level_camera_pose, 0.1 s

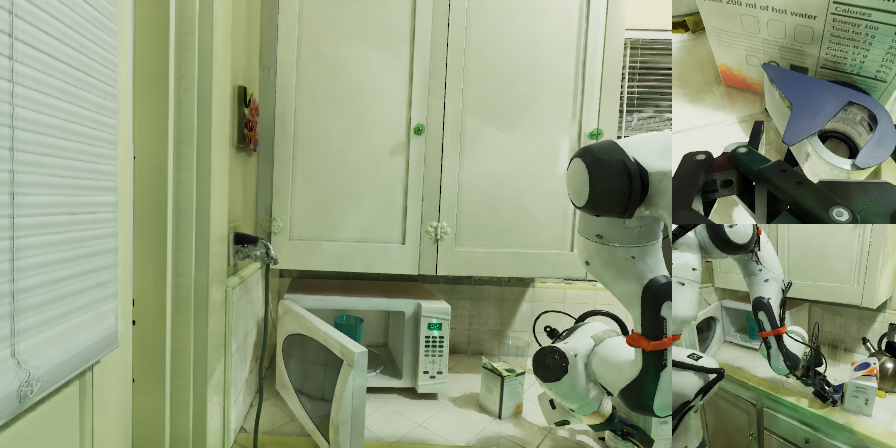R 656 489 773, 71 60 36, 45 0 -89, 89. Camera 516, 0 5 100, 100 -4 0
R664622443571560536545500411089

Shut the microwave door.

R660619441571560536545500411088
